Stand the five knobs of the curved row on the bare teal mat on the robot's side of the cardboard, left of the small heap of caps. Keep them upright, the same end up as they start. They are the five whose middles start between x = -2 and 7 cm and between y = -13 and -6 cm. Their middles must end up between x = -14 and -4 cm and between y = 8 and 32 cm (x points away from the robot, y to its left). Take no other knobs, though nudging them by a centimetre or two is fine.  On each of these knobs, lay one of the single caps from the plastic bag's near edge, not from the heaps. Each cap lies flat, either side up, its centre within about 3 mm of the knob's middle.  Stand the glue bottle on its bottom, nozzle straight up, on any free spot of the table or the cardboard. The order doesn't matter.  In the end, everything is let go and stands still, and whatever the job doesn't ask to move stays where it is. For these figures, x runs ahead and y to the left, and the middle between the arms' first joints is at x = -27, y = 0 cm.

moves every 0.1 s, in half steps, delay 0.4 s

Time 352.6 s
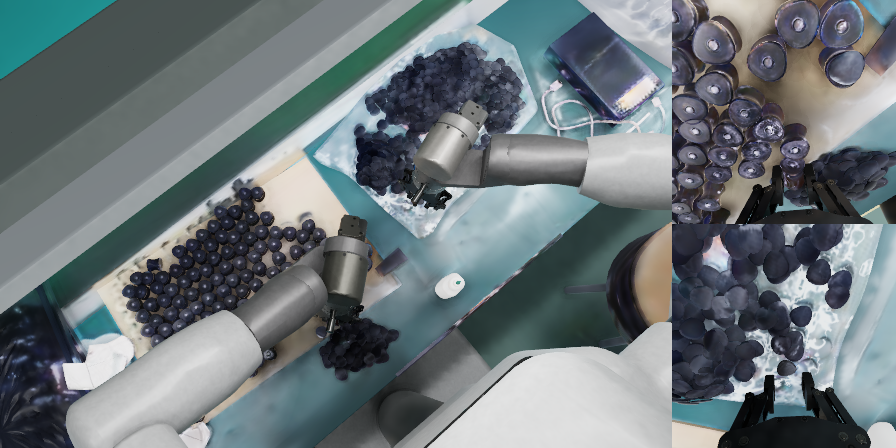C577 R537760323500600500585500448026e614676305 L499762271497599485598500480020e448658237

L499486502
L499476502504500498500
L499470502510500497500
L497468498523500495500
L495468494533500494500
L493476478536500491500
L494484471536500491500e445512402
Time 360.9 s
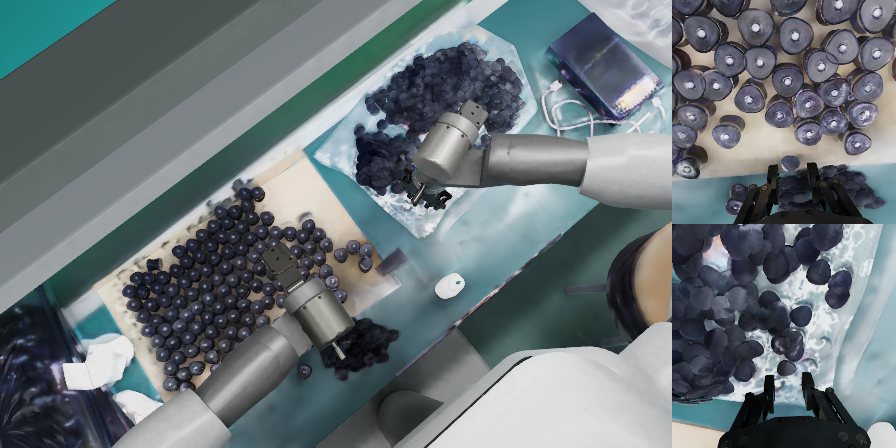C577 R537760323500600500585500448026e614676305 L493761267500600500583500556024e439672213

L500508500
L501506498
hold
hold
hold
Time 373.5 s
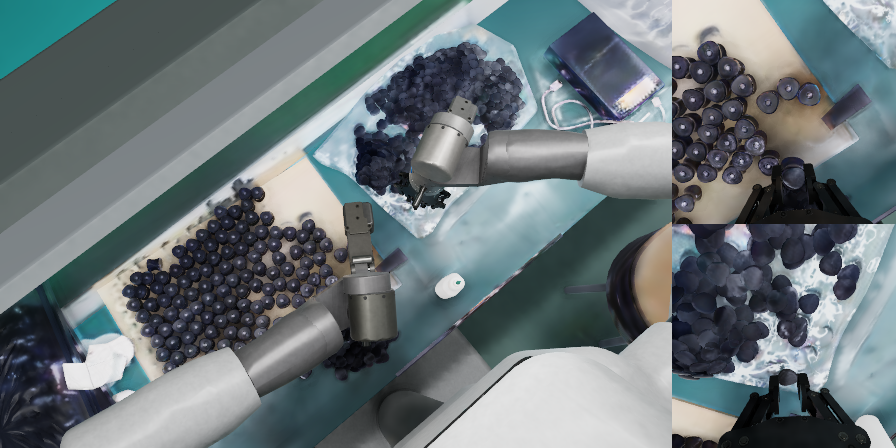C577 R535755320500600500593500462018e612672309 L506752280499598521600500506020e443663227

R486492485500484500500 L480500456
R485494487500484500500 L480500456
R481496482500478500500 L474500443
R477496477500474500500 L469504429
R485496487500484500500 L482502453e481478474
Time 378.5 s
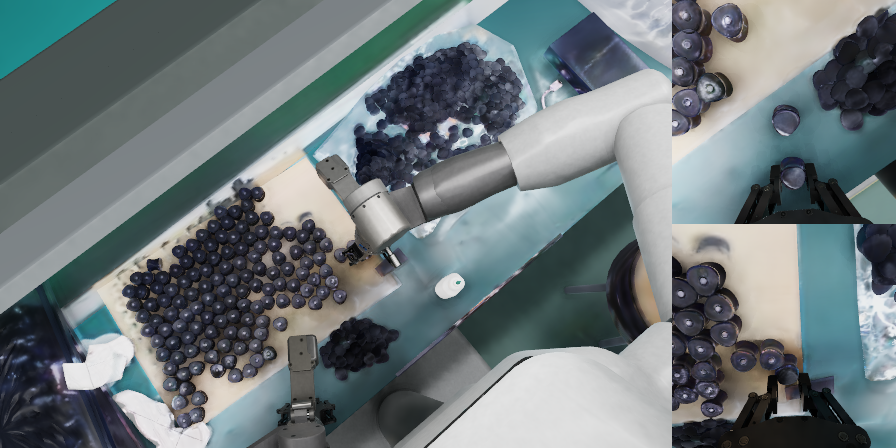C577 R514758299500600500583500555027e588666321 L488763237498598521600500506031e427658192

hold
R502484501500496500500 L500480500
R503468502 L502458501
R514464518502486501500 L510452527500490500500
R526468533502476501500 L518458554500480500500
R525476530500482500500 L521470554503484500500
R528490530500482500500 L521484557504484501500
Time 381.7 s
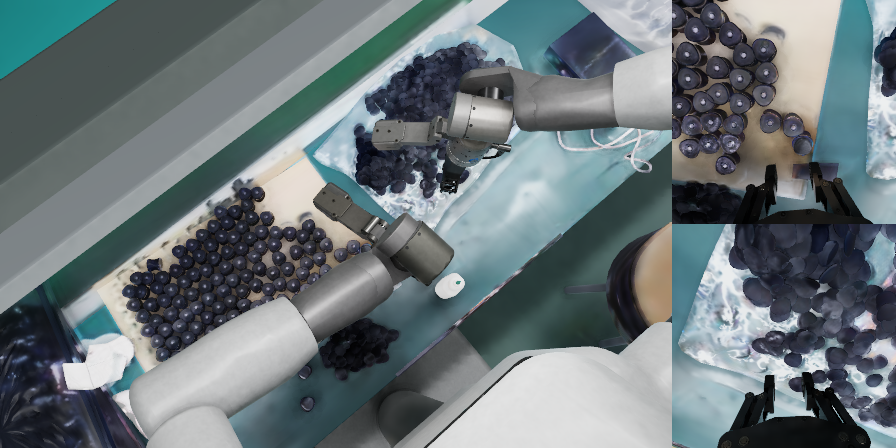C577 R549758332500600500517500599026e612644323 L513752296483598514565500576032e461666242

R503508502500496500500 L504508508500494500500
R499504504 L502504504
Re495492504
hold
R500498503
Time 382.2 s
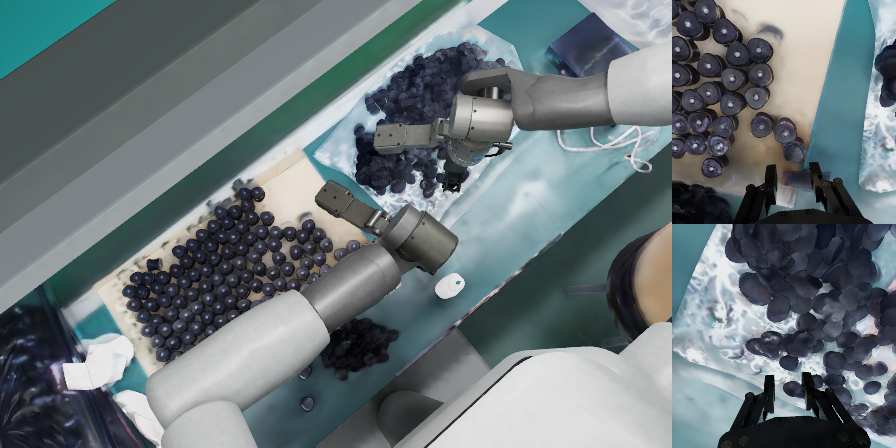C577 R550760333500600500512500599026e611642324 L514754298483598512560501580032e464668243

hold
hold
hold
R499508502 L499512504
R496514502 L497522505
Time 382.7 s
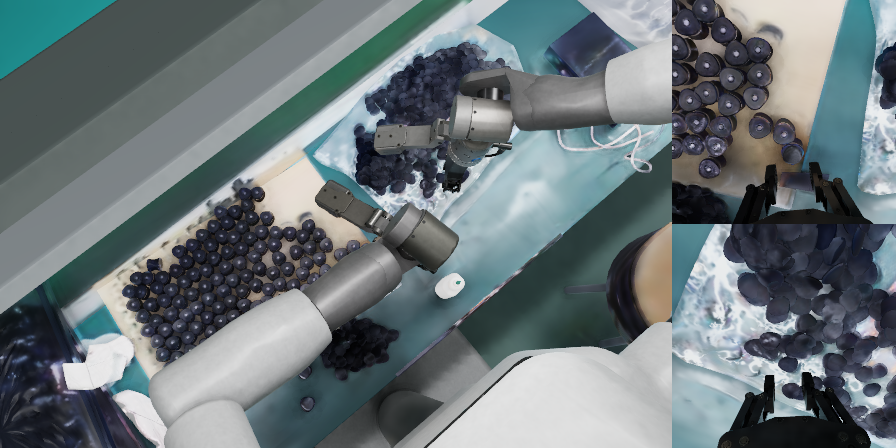C577 R550760333500600501511499599026e610642324 L514754298483598512560501580032e465669243

R500514500 L496520502e508534481
R504512498 L496518499e508538479
R503508500 L501520496
R503508500 L496518499
R501506498 L494512501
R501504498e489492505 L496512499e505520486
R498502499e488490506 L497512500e506522485
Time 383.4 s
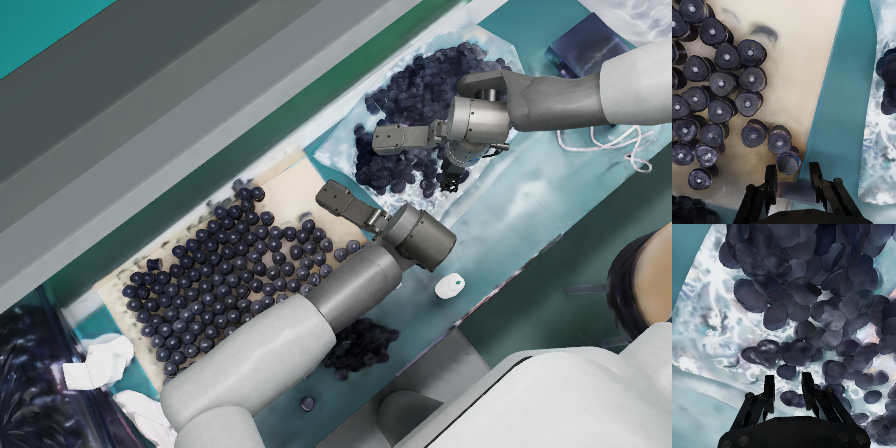C577 R549763333500600501511499599026e608642325 L514759299483598513560500580032e467673241

R498500503 L501510496
L497504498
R500502503 L496502499
R500504503 L496502499
R500504500500500500494
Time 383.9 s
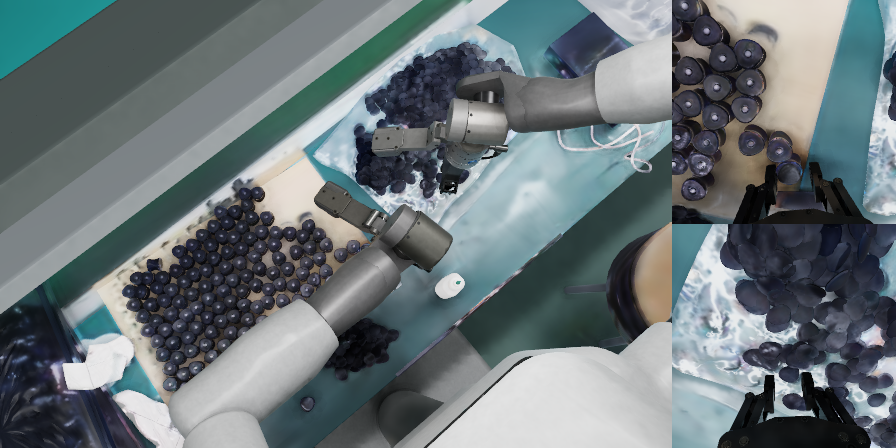C577 R549763333500600500511500599026e607642325 L513761300483598513560500580032e468676239

R500502500500500500494
hold
hold
hold
hold
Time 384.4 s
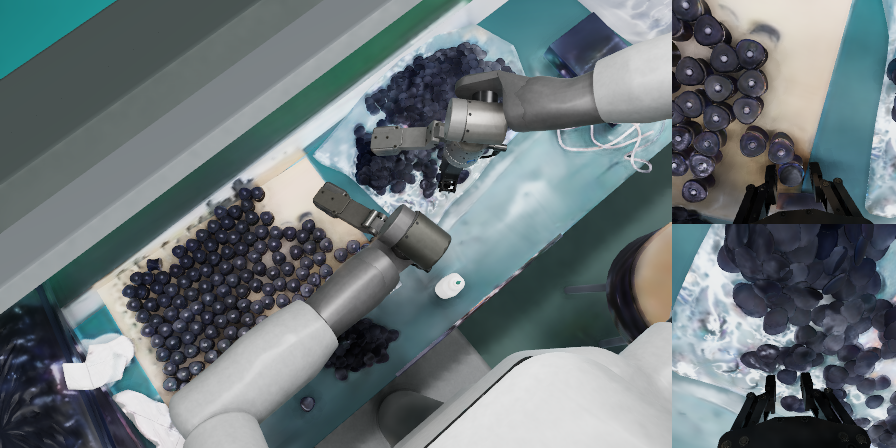C577 R549764333500600501511499599021e607642326 L513761300483598513560500580032e468677239

R500502500500500500491 L500500500501500498483
R500502500500500500491 L500500500501500498483
R501500498498500499494 L501498498500500500489
R501500498498500499494
R500500500500500500494
R501500498500498500504
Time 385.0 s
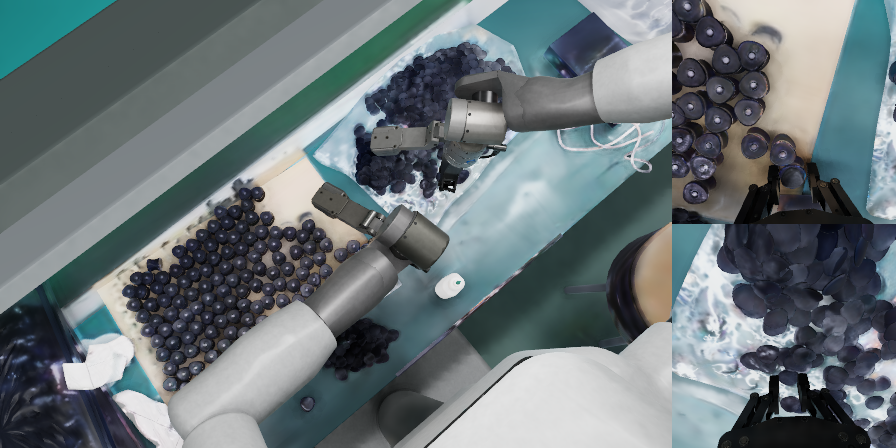C577 R549764333500600501511499599018e606642326 L512762300483598513559500580020e468677239

L502500501500500500506
hold
hold
hold
hold
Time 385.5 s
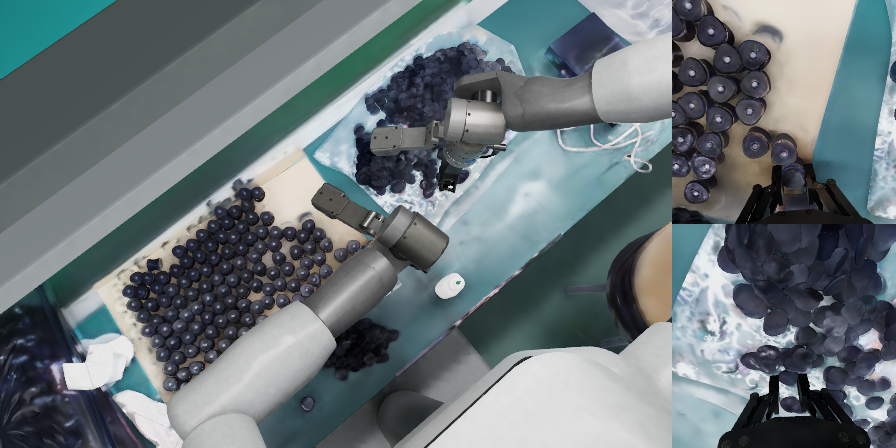C577 R549764333500600501511499599018e606642326 L513762300483598513560500580020e467676239

R500486500 L500480500
R500470500 L500460500
R488454496502502501500 L484450484
R477444491502504501500 L471450462502504501500
R463458483500504503500 L459472447499510502500
R455478478500506503500 L458492441499516502500
R455488473 L459504437500518500500
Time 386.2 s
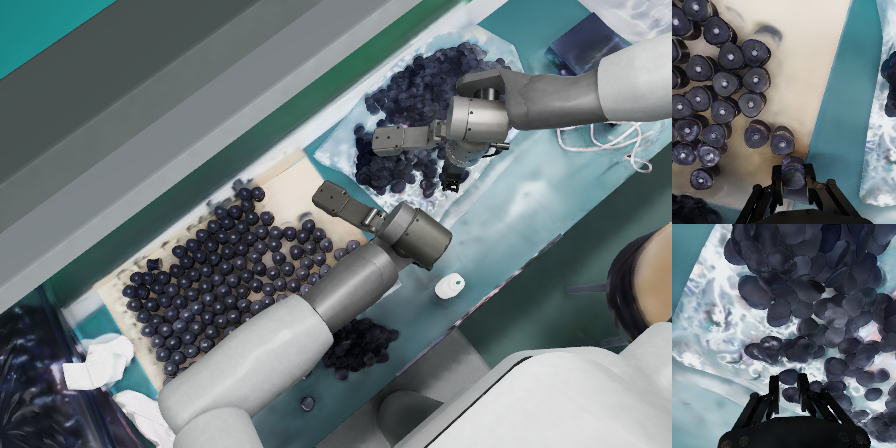C577 R550759332502600500511500599018e607641325 L513755298484598512559500581020e463671240

R456492469502504501500e466500510 L461504438500520500500e444506443
R454494468502508501500e462500512 L460502435500522500500e447504440
R454494472502506501500 L466504434498522499500
R454496472500508503500 L462502436498524499500
R453496469500508503500 L460502435499526502500
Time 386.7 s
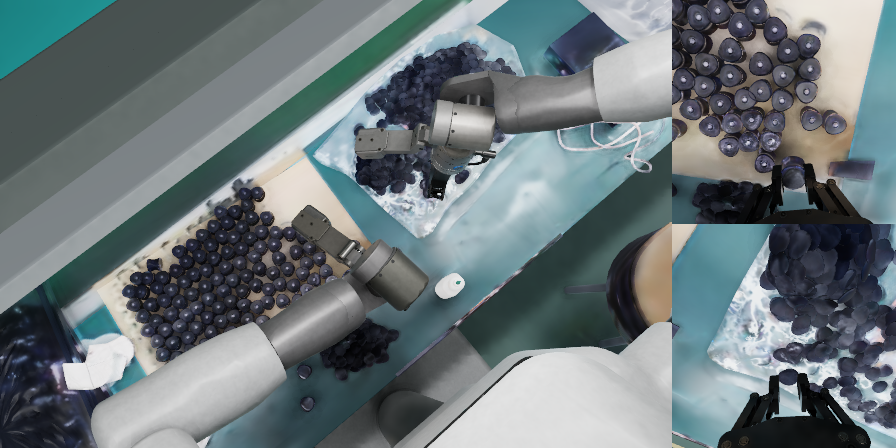C577 R541754325501600500517500598018e605640326 L502752285484598515569500572020e449665233

R454498468502508501500 L459502437499524502500
R452496468502508501500e454502506 L463502435498524499500
R452496468499508502500e454500506 L460502435500526500500
R457496474502508501500 L460502435499526502500
R456498476502508501500 L461502433497524500500
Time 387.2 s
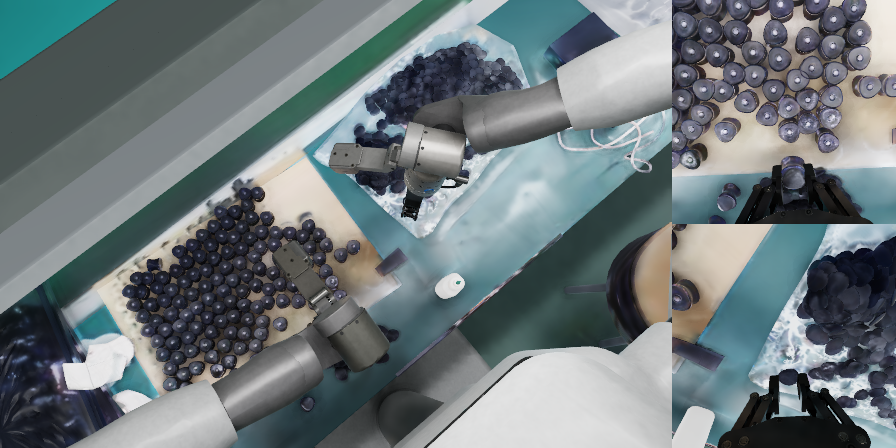C577 R530753317501600500525499597018e595642328 L494752269489598518583500555020e436661219

R454496472502508501500 L460502435497524500500
R455496473502508501500 L462502439497522500500
R472498485 L477502459500512500500
R476498488500504503500 L482506467500510500500
R475498487502506501500 L483510466498512499500
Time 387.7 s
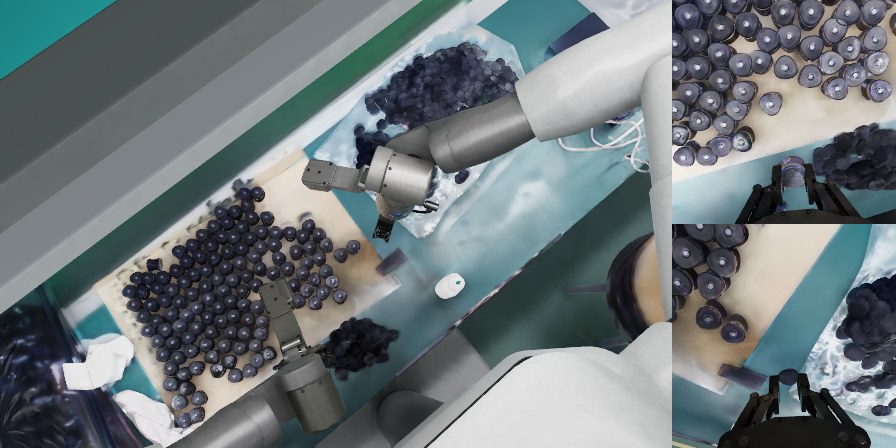C577 R520753309501600500533500594018e585644329 L484753254493598520594500534020e428654204

R473498483500506500500 L480510466497512500500
R476498488e492520494 L485508472499510502500
R482498494500504503500e501522496 L491506479500508500500
R486498492 L494510484
R487498494 L496512492497504500500
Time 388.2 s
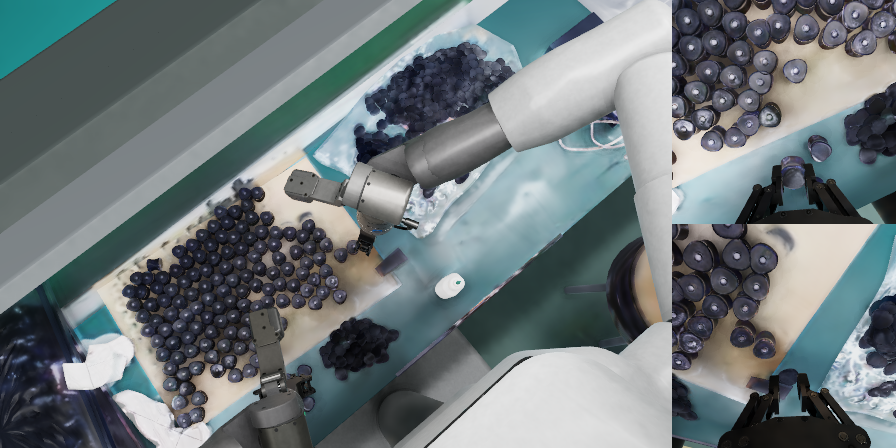C577 R514752304501600500537500593018e579646329 L478755245495598521598500522020e425649194

R486498495500504500500 L496514495
R486498495 L499516494500504500500e504518483
R485496497e498514496 L499516492500504500500e504520481
R490498497e502516497 L500512493
R494500498 L500506497
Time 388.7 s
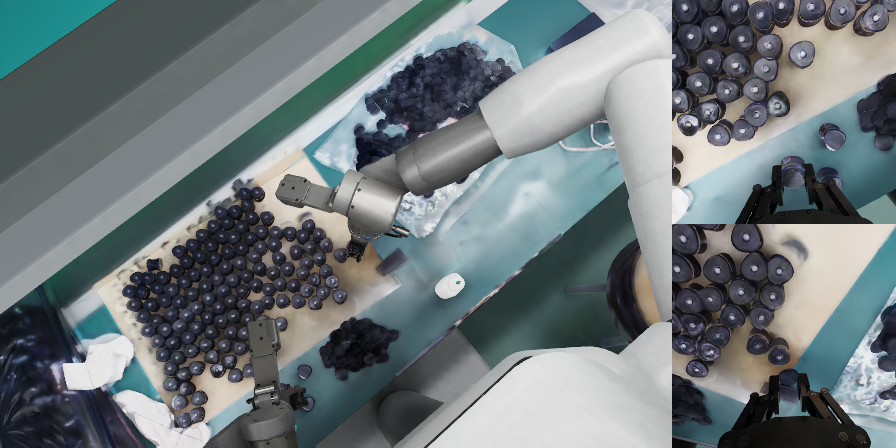C577 R511752302501600500539500592018e577648328 L477757243496598521598500517020e425648191

R496498502
R495498504
R495498504
hold
hold
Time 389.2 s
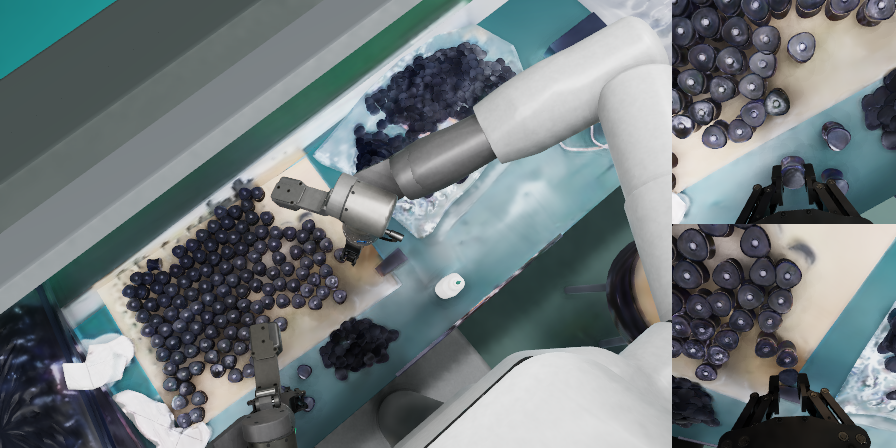C577 R510752301501600500540500592018e576650327 L477759241496598521599500515020e425651189

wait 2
R500510500 L500504500
R501516498 L500508500
R502518497 L500510500
R502518497 L500510500
R503514500 L501506498
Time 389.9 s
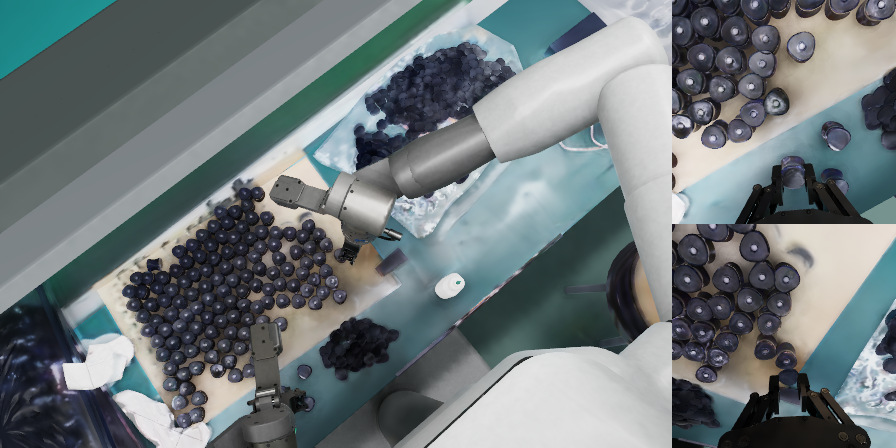C577 R509753302501600500540499592018e576651327 L477759241496598521599500515020e425651189

R504514498e506518495 L501508498
R501514498e507520493 L501510498
R502512497 L501510498e502510494
R502508501 L502506497e503510492
hold
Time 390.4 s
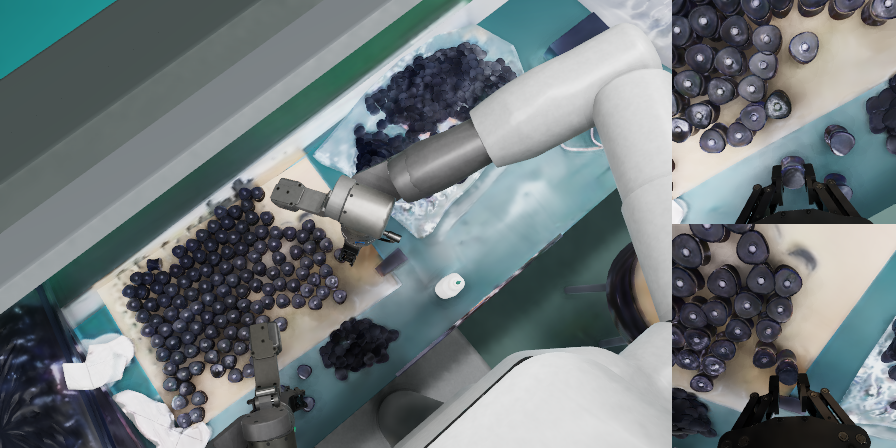C577 R509756301500600500539499592018e576653326 L476761242496598521599500516020e425652189

hold
hold
hold
hold
hold
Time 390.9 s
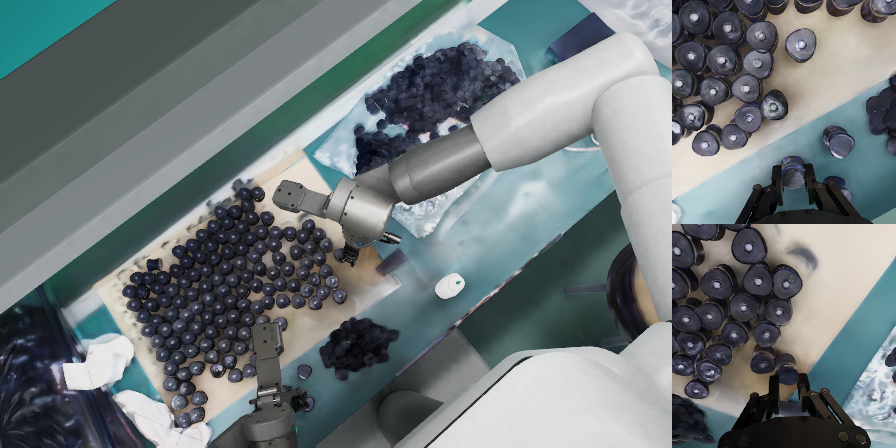C577 R510758301501600500540500592018e577655326 L477763241497598521599500515020e426653189

hold
R500500500500502500514 L500500500500502500514
R500500500500502500508 L500500500500502500513
L500500500498500499509
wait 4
R502480501 L502482501
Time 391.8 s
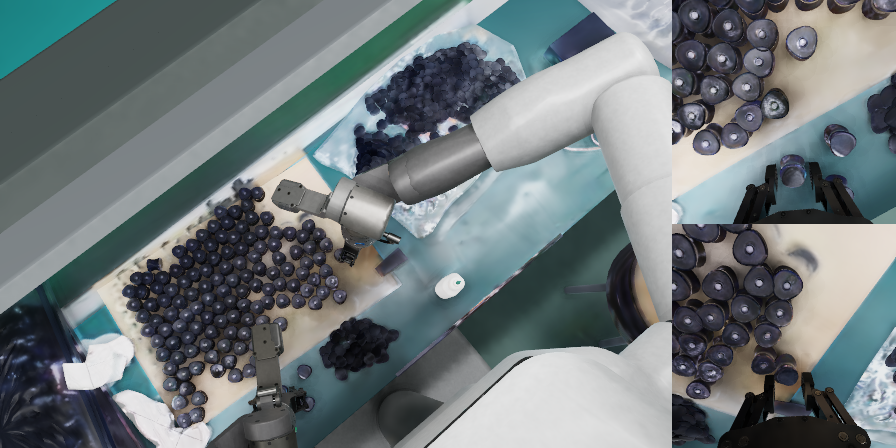C577 R509758301500600500540500592026e577655326 L477763241497598520599500515032e426653189

R505460503 L502464501
R519460528502502501500 L509454521503506500500
R534470549 L518456537503512500500
R530482541502504501500 L517468534502510501500
R531490539500506503500 L522482542500512500500
R539496545500506503500 L529492552500518500500
R548498556502508501500 L528494564503520500500e512514555
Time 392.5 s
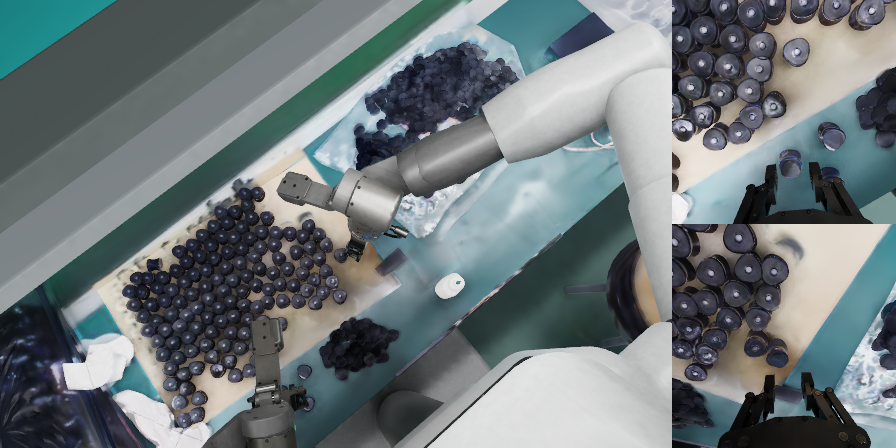C577 R514752306501600500542500591026e582651327 L478755244498598520599500511032e425651191

R548498554500508500500e556496493 L530496561501522498500e513514554
R548500556500508500500e553496491 L530496561500524500500
R548502554500510500500 L530496561500524500500
R550502555500510500500 L529494562500524500500
R548500556500510500500 L529494562500526500500
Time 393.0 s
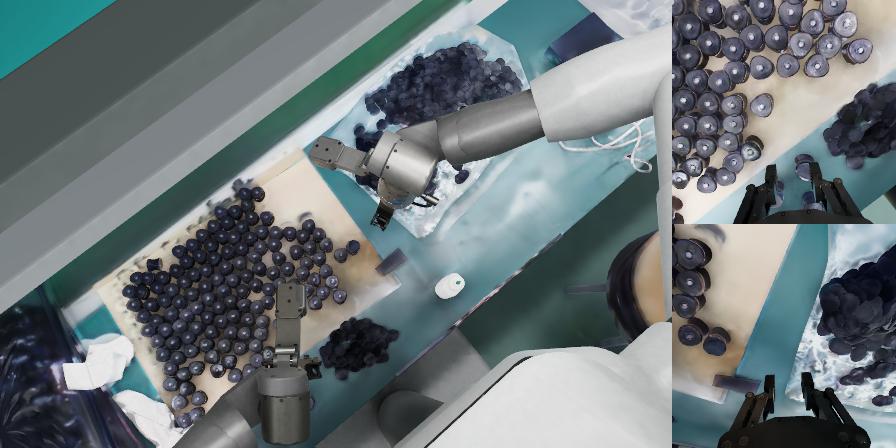C577 R525751317500600500547500588026e595648327 L484752257501598521600500496032e427651203

R550500557501510498500 L529494562502526501500
R548500556503510500500 L528494564502526501500e525508547
R550500555502510501500 L529494562502526501500e526508546
R550502555500510500500 L530496561501524498500
R551502556500510500500 L532496559500524500500
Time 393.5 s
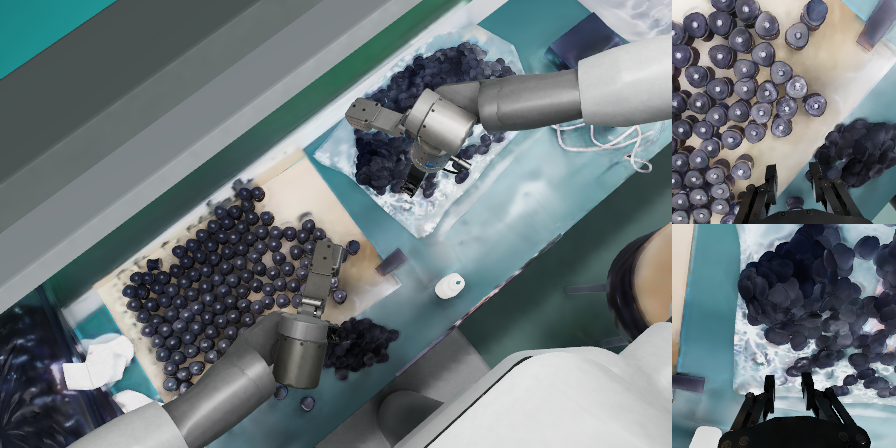C577 R537752331501600500554500584026e606646325 L492751272506598519596500473032e432651217

R550500557500510500500 L527494563502522501500
R548500554501510498500 L529494560502522501500
R527500534 L515498538500514500500
R521506525500504500500 L514502529500512500500
R521514525 L512506531502514501500e526482533
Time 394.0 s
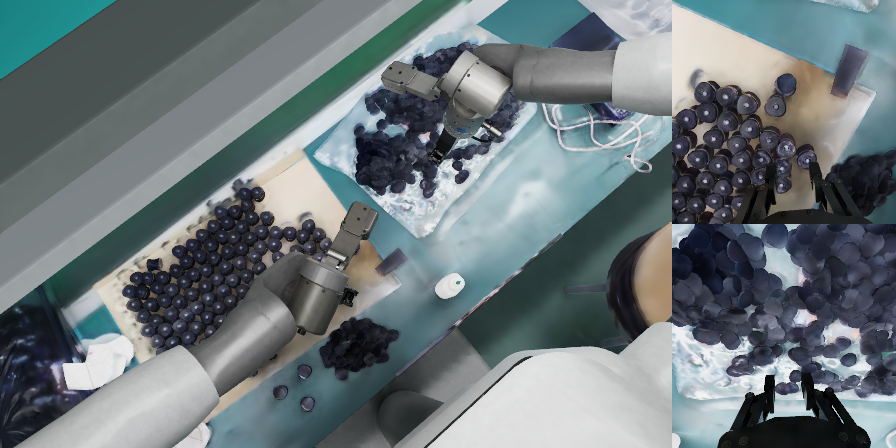C577 R550753344500600500561500579026e613643323 L500750287511598518587499451032e439651229

R525516527500504500500 L515508528502514501500e527480534
R521512519e495492504 L507508525500510503500
R514510515500504500500e494490505 L504506518499508502500
R510508514 L504508512499506502500
R503508510 L501510508499506502500
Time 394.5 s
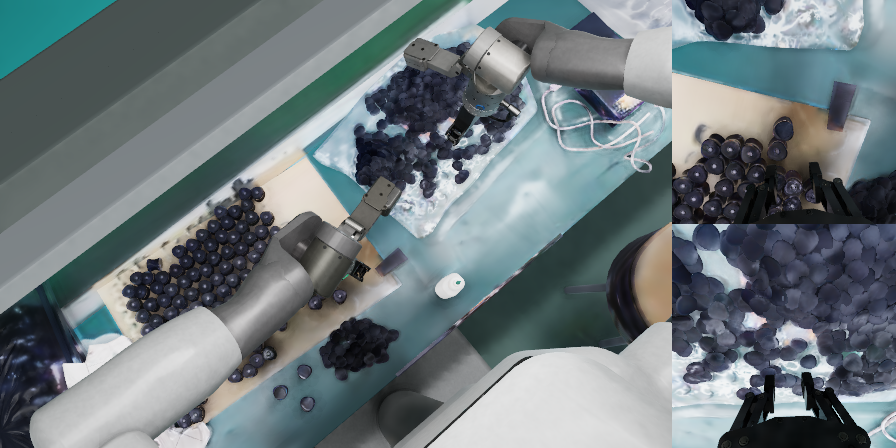C577 R557755352500600500564500577026e615643322 L505751296513598517580500440032e445649237

R504510508 L505512506
R503512507 L504512508500504500500
R505514506 L504512508500506500500
R504510505 L502510504
R503504502 L502506501
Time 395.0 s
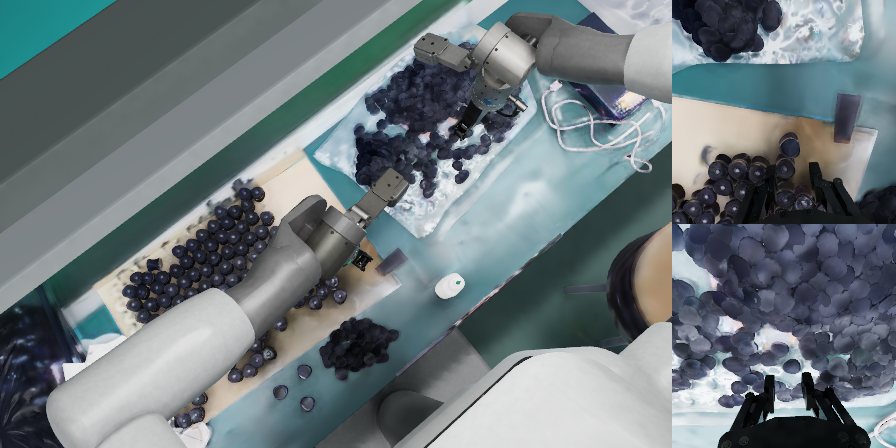C577 R559758354500600500566500575026e614642323 L506752300513598516577500436032e449648241

hold
hold
hold
hold
hold
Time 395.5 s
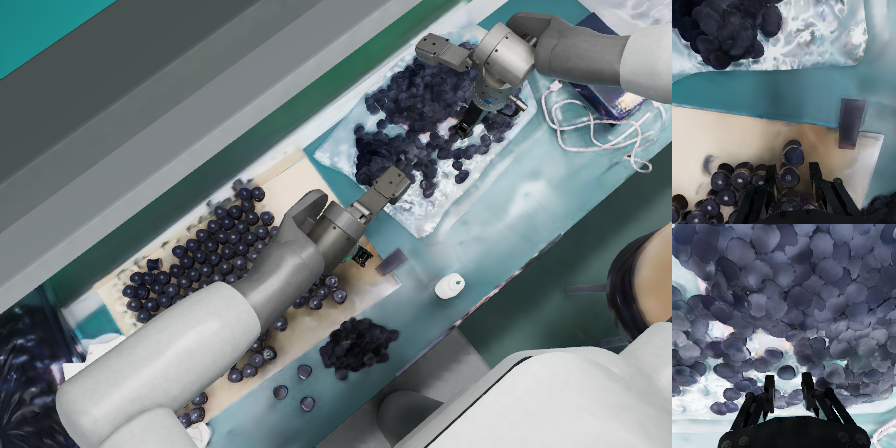C577 R560760355500600500566500575026e613643323 L506754301514598515575500434032e451648243

hold
R497506498 L502514501
R495510497 L505526503
R498508499 L506520499
R505504496 L503516500
R509502494 L500518503
R510502493 L502518501e503522495
R510504493 L502514501e502522494
R511504491 L504510501
R509506494 L499506502
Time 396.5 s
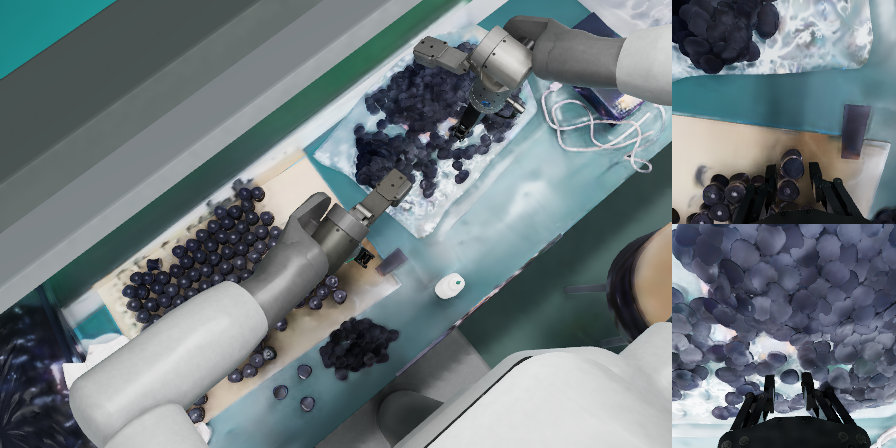C577 R560761354500600500566501575026e613644323 L507759302514598515575500434032e453651243

R504506498
R501508498
R500510500
R502508501501502498494e491494506
R502504501501502498494e492492504
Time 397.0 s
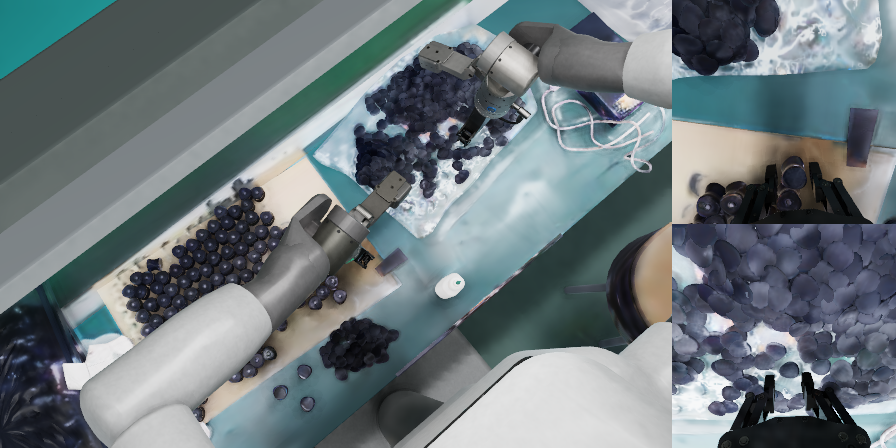C577 R562762353500600500566500575026e614643322 L507762302514598515575500434032e453654243

hold
hold
hold
hold
R500500497500500500491 L500498500500500500483
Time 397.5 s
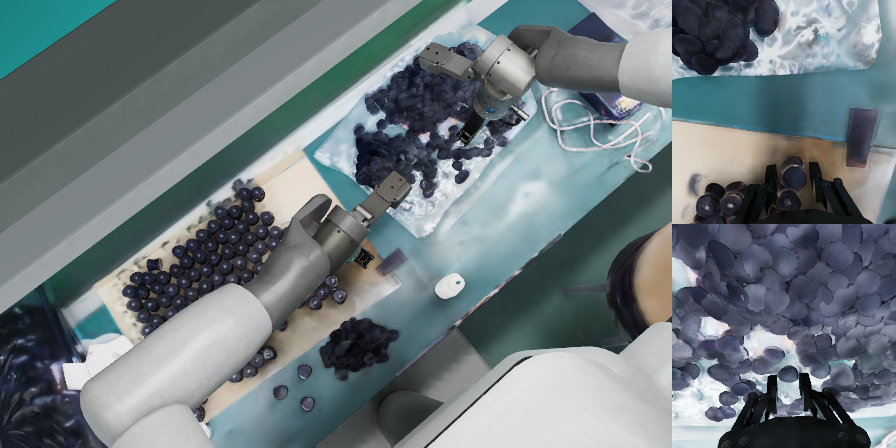C577 R562764353500600501566499575021e613643323 L507762302514598515575500434032e453654243

R500500497500500500491 L500498500500500500483
R500500497500500500494 L500500500500500500489
R500500500500500500494 L500500500500500500495
R500500500500500500494 L500500500500500500495
R500500500500500500504 L500500500500500500495
L500500500500500500505
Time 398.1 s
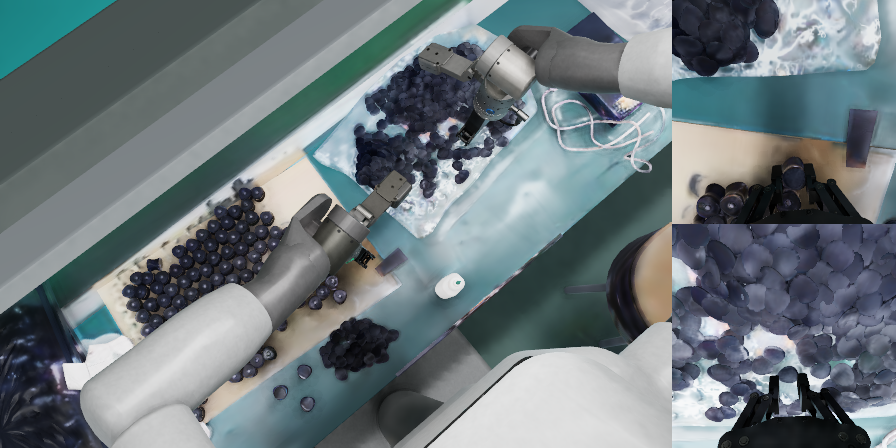C577 R562764353500600501566499575018e613643323 L507762302514598515575500434021e453653243

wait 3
R500480500 L500480500
R498462499 L500460500
R482448487 L489450480
R462442473 L480450459
R449462461 L476472441500496500500
R444484458 L475490435501494498500
R447494457 L477502432500494500500
R445494456 L475504431498492499500
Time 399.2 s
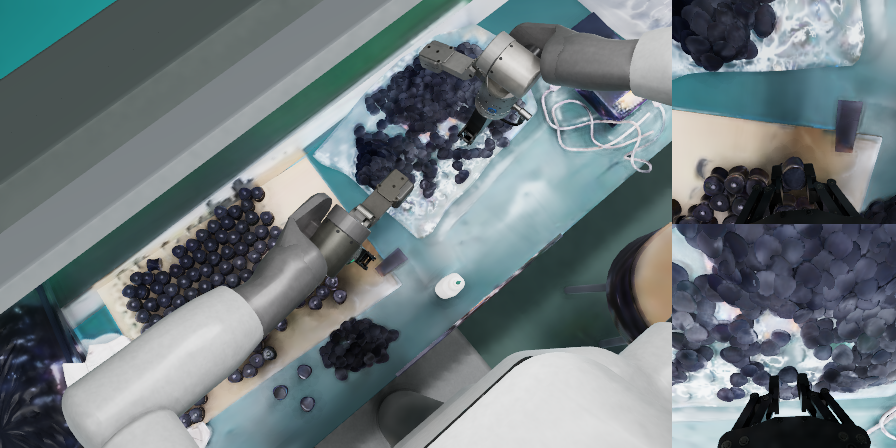C577 R559756349501600500567499575018e614641322 L506753298514598515575500434021e448651240

R446496455 L475504428498488499500
R446498455 L473504432498486499500
R446498455 L478504431498486499500e469496451
R445496453 L475504428498486499500e469496446
R448496453 L474502430498486499500
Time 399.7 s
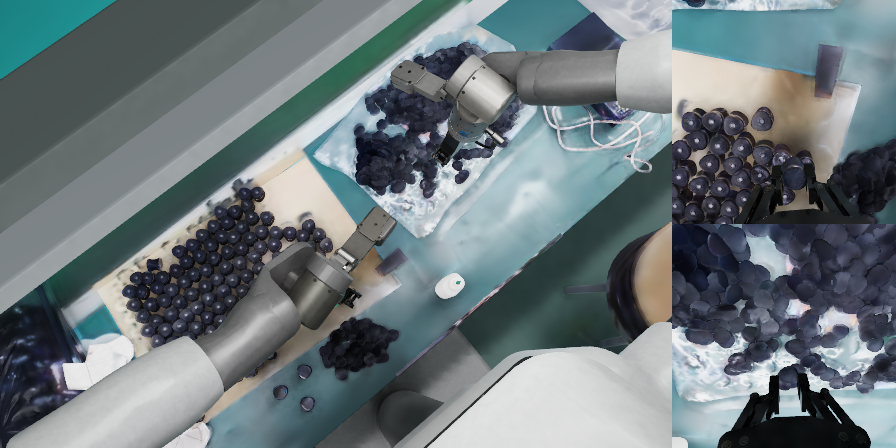C577 R547753338501600500567499574018e610641324 L499752282512598517580501440021e437649227

R448498453 L474502430500484500500
R446498452 L476504427498482499500
R448496453e468530500 L478504428496482499500
R448496456e470534498 L475504431497484500500
R445498449 L476504429498484499500
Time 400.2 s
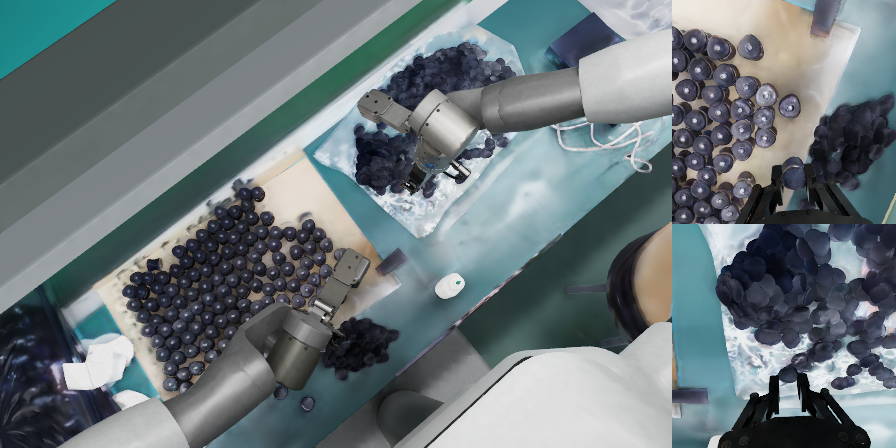C577 R534753326501600501567499574018e602644326 L492752266510598520587501451021e430649213

R447498450 L476504429498484499500e487504418
R448498453 L476504429500484500500e492502414
R446498452 L478502428498484499500
R450496457 L478502431498486499500
R469498475e477520494 L486502458498490499500
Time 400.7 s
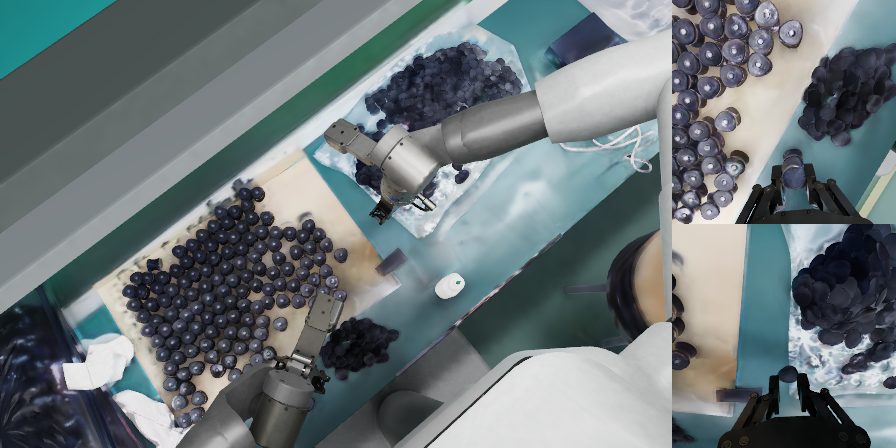C577 R522753314501600501566499575018e592650327 L486753249507598520593501464021e425649196

R474498482e483520493 L491508464498492499500
R473500479 L492510467500492500500
R470498476 L491512461498492499500
R477498484 L492510470498494499500
R481498489 L493508475
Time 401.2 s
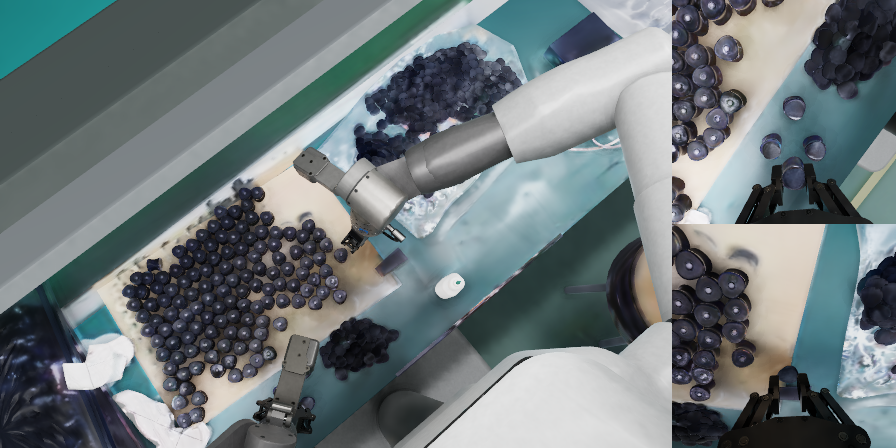C577 R512753304501600501566499575018e582654326 L481753237505598521597501474021e425648181

R484498491 L498510486e505510479
R486498492 L500514493498496499500e505514486
R487498494 L499516494
R487498494 L496516495
R486498492 L497514498
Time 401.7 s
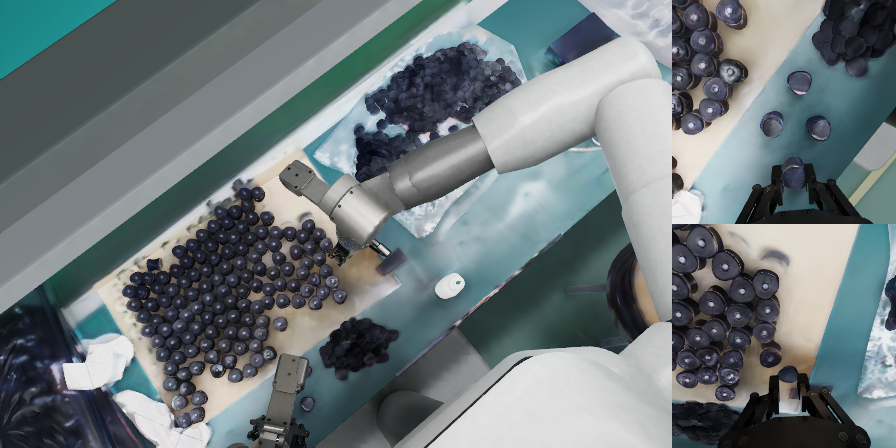C577 R507752299501600500566499575018e577657325 L479756231504598521597500478021e425647175

R488500496 L500510497
R493500500 L501506496
R498498503 L500504497
R498498503
R498498503
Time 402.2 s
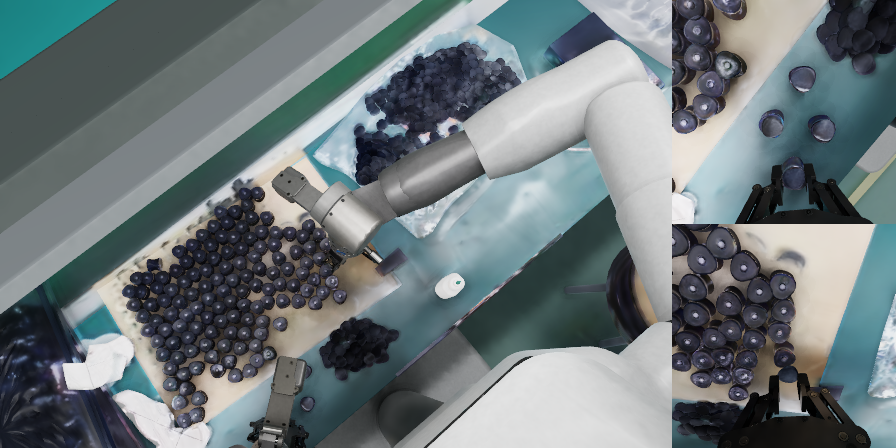C577 R505752297501600500566499575018e575657325 L479759230504598520598500480021e426649174

R496498502
hold
hold
hold
R502510501 L501504498
R503518500 L501508498
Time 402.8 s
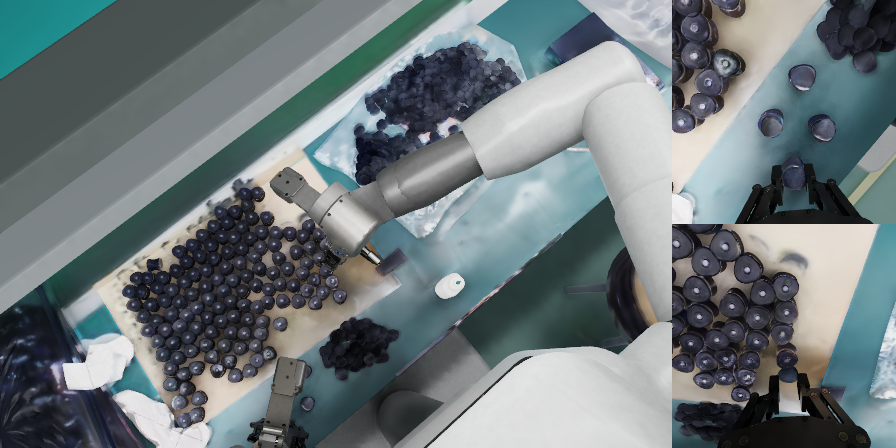C577 R504752297500600500566499575018e574658324 L478759230504598520598500480021e426650174

R502518497 L500510500
R503516495 L500510500
R504512498 L500506500
R504514498 L501506498
R501516498 L500508500
R501514498 L500508500
R501508498 L500506500
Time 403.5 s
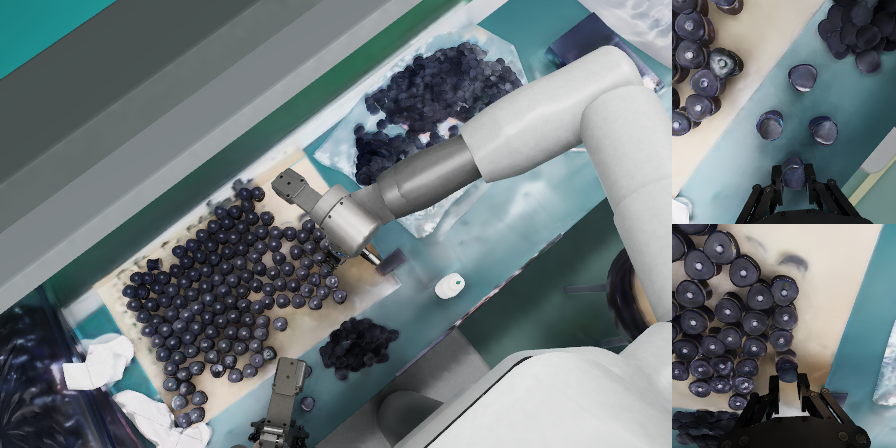C577 R505756297500600501566499575018e574659324 L479761230504598520598500480021e426651175

R501504498
R501502496
R501502496
hold
hold
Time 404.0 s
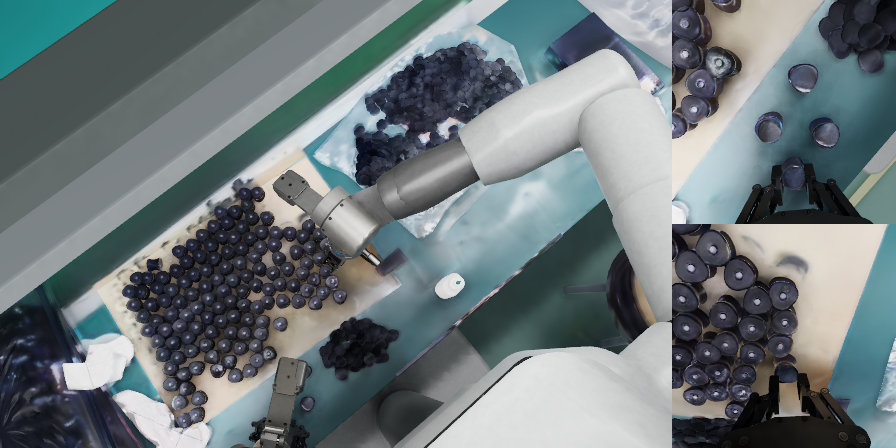C577 R505758298500600501567499575018e574660323 L479763230504598520598500480021e426651175

hold
R500500500500500500514 L498502499500498500514
R500500500500500500508 L498502499500498500513
R500500500500500500505 L501502498500500500509
L500500500
hold
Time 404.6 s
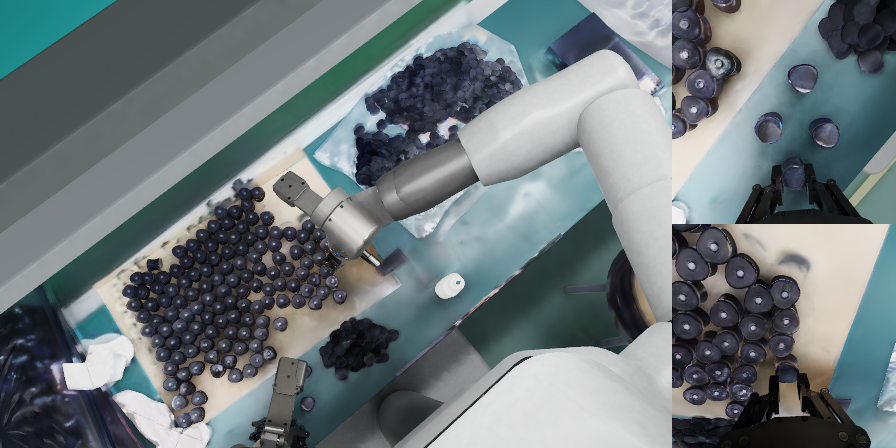C577 R505758297500600501566499575020e574660323 L479763230504598521598500480024e426651175

hold
hold
R500482500 L500482500
R502464501 L500464500
R510446514 L508452520500492500500
R520436527 L512448543502482501500
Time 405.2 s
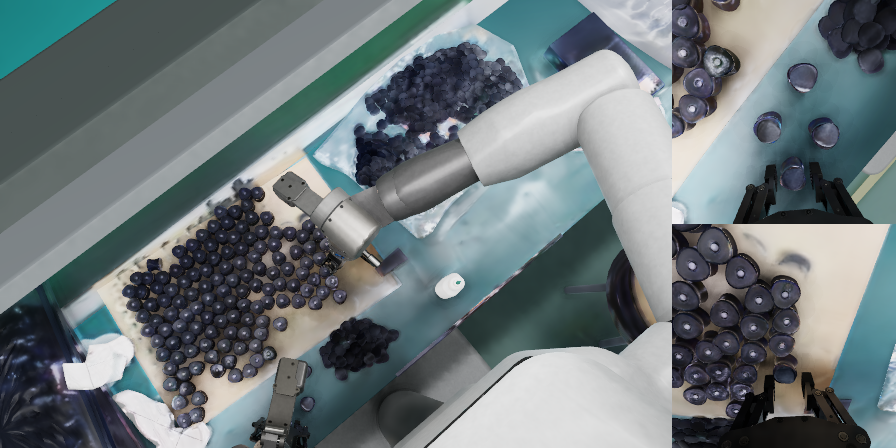C577 R505758297500600501566499575026e575659324 L479763230504598520598500480032e426651175

R537454538 L521464564504478501500
R546476545 L527482573503474500500
R545488540 L525494562501478498500
R548490539 L524494563503478500500e512540552
R553492543 L524496566502474501500e517544559
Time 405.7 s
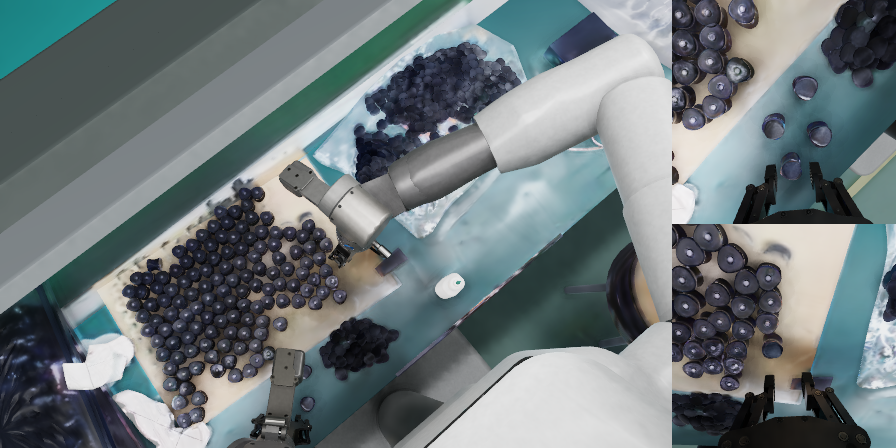C577 R510748300501600500566499575026e581654326 L481753235501598520600500492032e426652179

R549494542 L525496562501476498500
R543494536 L525494562501476498500
R540494533 L523494568502474501500
R535494530 L525494562503478500500
R527496521 L523496561501476498500e522506569
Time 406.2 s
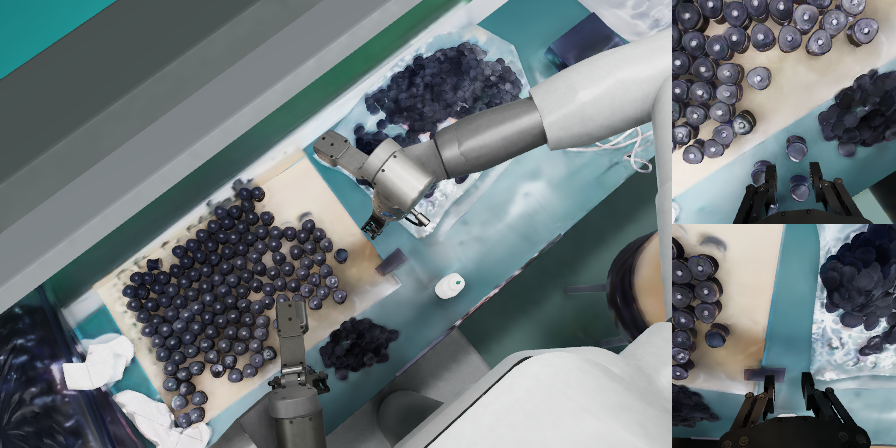C577 R523746311501600501566499575026e595649327 L487752251497598520599500515032e429660194

R522496518 L524496566500472500500e526502577
R518496516 L517494563502478501500
R509496509 L520494561500476500500
R500496503 L521494567500472500500
L526494560501476498500e532498559
